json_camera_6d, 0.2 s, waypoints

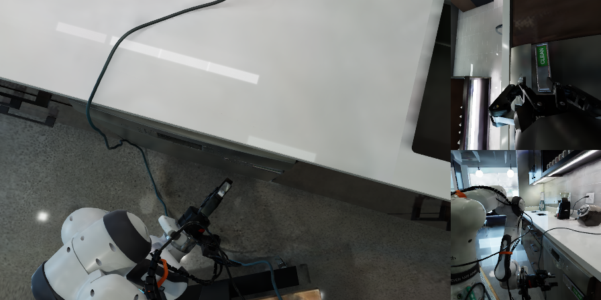R 6 92 1241, 64 -76 -11, 5 -10 99, 58. Camera 1074, 0 -15 -99
{"arm": {"position": [0.006, 0.092, 1.241], "rotation": [0.764, 0.645, 0.028, 0.052, -0.104, 0.993], "gripper": 0.058}}

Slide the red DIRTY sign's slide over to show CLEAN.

{"arm": {"position": [0.002, 0.099, 1.217], "rotation": [0.761, 0.648, 0.026, 0.070, -0.121, 0.990], "gripper": 0.088}}
